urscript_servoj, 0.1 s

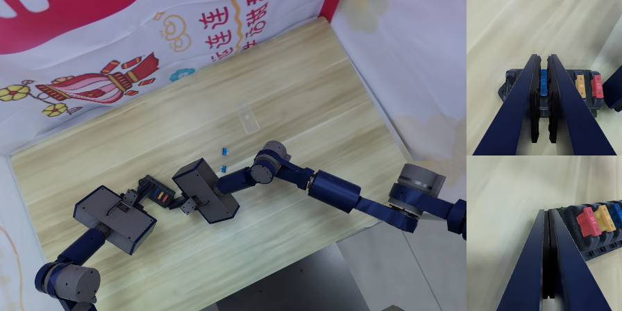R joints -52 108 50 -41 53 49 -91, 438 186 21, 11 74 -67, 90 21 39, 0. L joints -102 -88 103 -109 -31 88 35, 498 222 58, 35 -55 -76, -84 -55 0, 4. Camera 372 51 868, 14 -8 -99, -43 -90 1
servoj([-0.9153, 1.8774, 0.8726, -0.7202, 0.9275, 0.8581, -1.5952]) # right
rq_move(255) # right
servoj([-1.7793, -1.5414, 1.8024, -1.9020, -0.5355, 1.5373, 0.6119]) # left
rq_move(243) # left

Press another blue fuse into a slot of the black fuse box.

servoj([-0.9060, 1.8818, 0.8690, -0.7114, 0.9151, 0.8669, -1.5741]) # right
servoj([-1.7746, -1.5433, 1.8043, -1.8954, -0.5289, 1.5295, 0.6122]) # left
rq_move(255) # left
